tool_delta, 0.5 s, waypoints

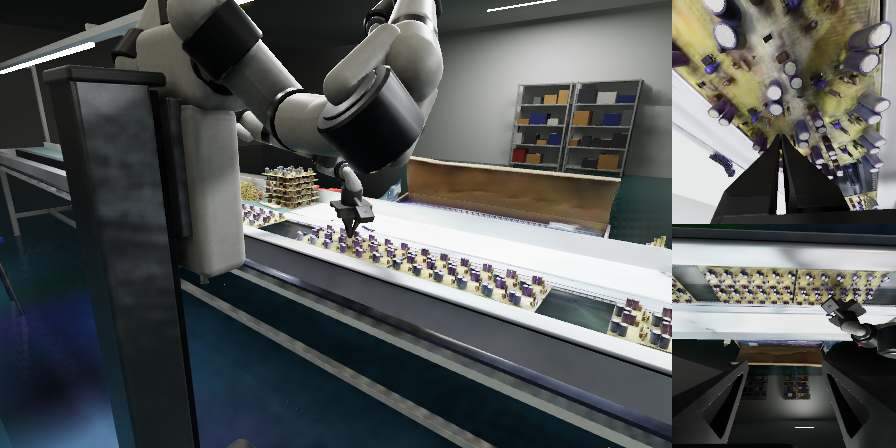R 120 22 749, 34 84 42, -78 0 63, 89. L 39 321 1015, -3 99 11, -94 1 -34, 3. Camera 334, 0 28 96, 100 0 0

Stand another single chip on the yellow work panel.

L502500502500500501515
